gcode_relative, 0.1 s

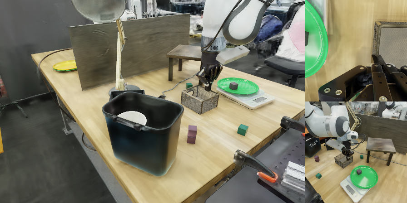R 484 -64 66, 2 -6 -100, 2 100 -6, 2. Camera 24 560 428, 70 -52 -50, -60 -80 -2

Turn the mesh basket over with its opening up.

G91 G1 X-0.5 Y-4.1 Z3.0 A0.0 B0.0 C0.0 S0.3
